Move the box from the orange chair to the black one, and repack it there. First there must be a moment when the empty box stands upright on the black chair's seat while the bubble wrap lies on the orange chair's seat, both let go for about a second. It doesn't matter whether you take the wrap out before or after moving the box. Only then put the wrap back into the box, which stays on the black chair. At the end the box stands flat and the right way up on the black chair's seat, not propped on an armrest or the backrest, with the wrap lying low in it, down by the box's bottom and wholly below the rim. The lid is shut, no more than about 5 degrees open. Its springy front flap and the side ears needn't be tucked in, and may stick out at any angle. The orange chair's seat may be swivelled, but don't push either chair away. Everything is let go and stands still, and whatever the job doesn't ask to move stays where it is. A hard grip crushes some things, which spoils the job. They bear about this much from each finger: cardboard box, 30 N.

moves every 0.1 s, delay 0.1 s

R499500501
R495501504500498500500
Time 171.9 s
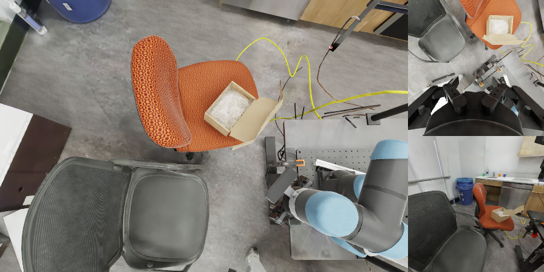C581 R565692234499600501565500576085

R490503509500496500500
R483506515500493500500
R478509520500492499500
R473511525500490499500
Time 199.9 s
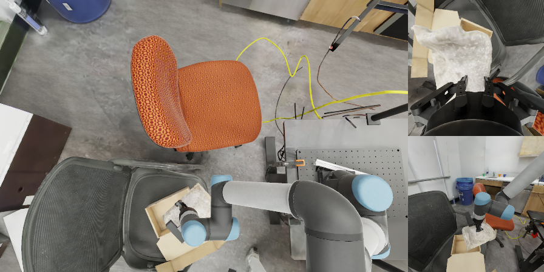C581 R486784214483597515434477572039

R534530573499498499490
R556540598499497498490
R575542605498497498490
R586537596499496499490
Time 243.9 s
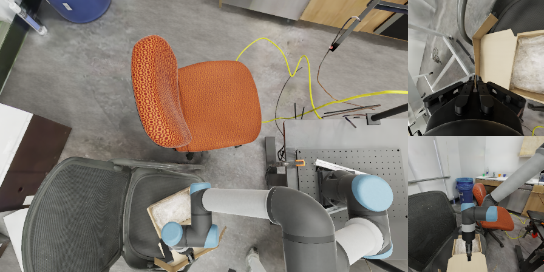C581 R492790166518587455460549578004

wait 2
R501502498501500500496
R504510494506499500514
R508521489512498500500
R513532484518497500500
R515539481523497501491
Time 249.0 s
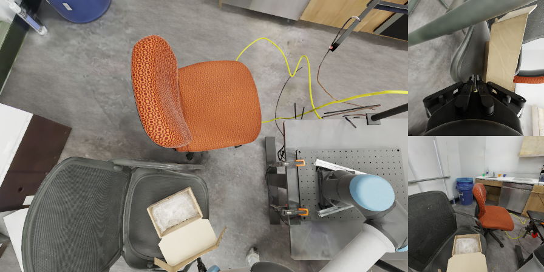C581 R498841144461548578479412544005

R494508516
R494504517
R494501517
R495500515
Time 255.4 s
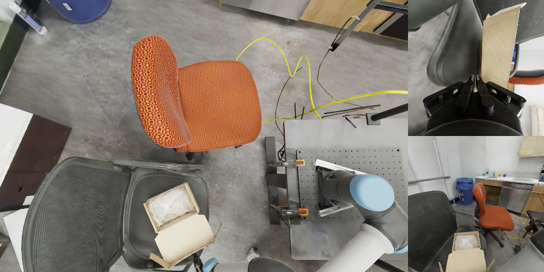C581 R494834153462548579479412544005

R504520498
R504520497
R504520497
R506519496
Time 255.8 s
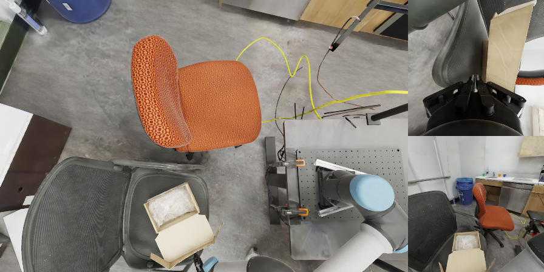C581 R494839153462548579479412544005

R506518495
R508511491
R510505488
R511501486
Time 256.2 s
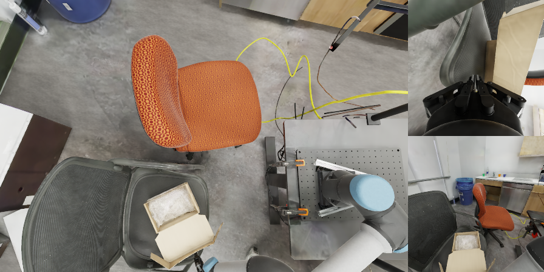C581 R495843151462548579479412544005

R508499487
R506497488
R505496488
R505496488
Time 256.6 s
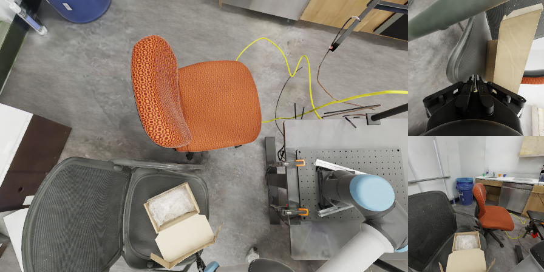C581 R498842147462548579479412543005

R505496489
R504496490
R504496490
R504496491
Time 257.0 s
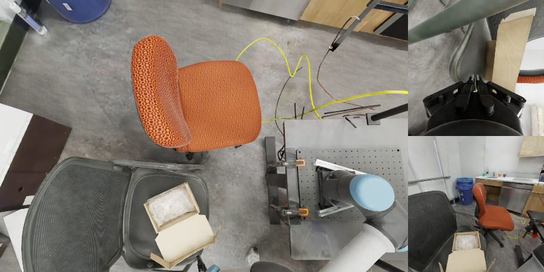C581 R499841145462548579479412543005

R503497493
R502498493
R503499494
R504498493
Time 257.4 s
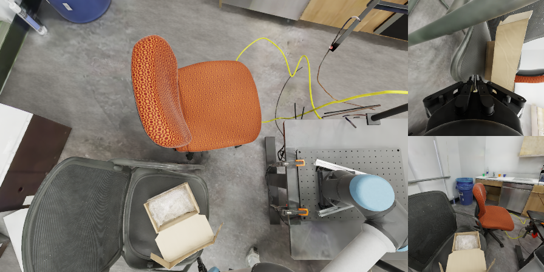C581 R499839143462548579479412543005

R504498494
R503499494
R503499494
R502499494
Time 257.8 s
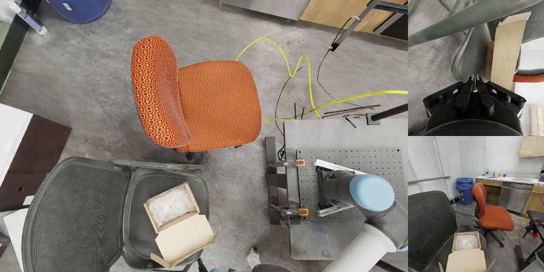C581 R500839142462548579479412543005

R503499494
R502499495
R503499495
R502499495
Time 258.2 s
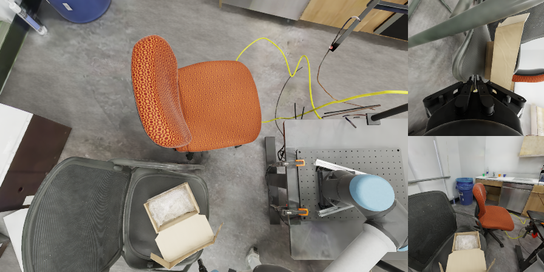C581 R501838141462548579479412543005

R502499494
R502499494
R503499494
R503499495
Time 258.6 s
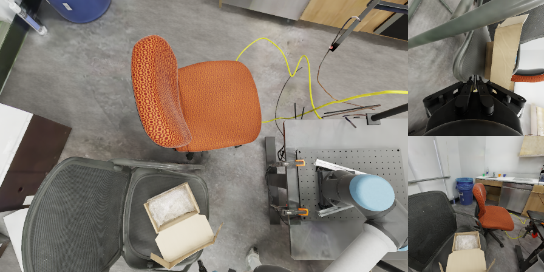C581 R501838140462548579479412543005

R502498495
R502498495
R502499495
R502500496
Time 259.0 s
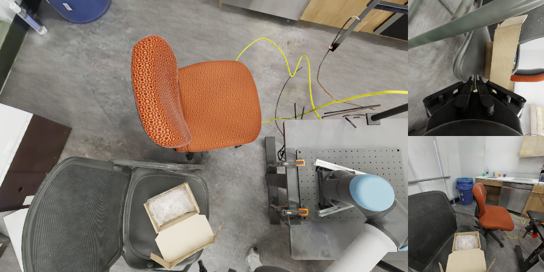C581 R501837139462548579479412543005

R501500497
R501500497
R501500497
R501500498
hold
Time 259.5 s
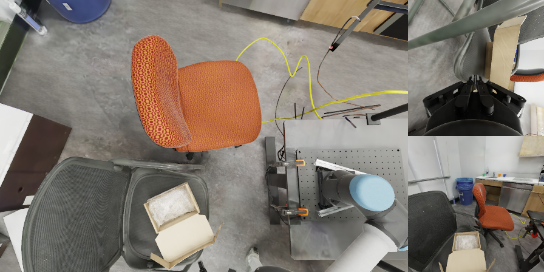C581 R502837139462548579479412543005

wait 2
R501493501493498499495
R501485501486496499514
R501477502480495499500
R499475502480495499500
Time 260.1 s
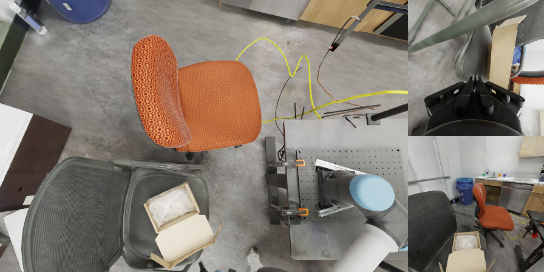C581 R502834138460557572477418552007

R499475504480495499492
R499475505480494499486
R499477507479495499486
R498477508479495499500
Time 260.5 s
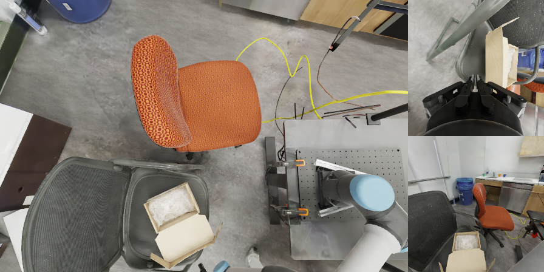C581 R502826139456573552471434569006

R497479511479495499505
R496479513480494499505
R495480517480494499513
R493481519480495499508
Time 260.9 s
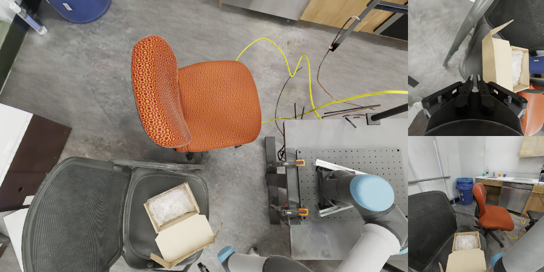C581 R502818142455585528465454582010

R492483522479495499516
R492484523479495499509
R492484523481495499515
R493485522482495499507
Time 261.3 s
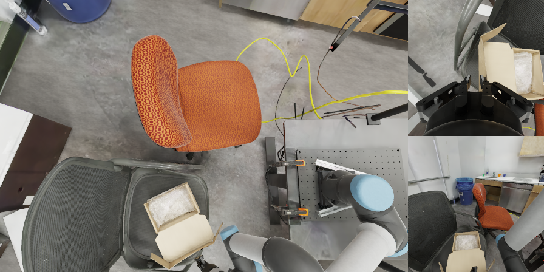C581 R499812149455589502458477588025

R495491515489497499506
R498497508495499500500
R499500503
R500500502
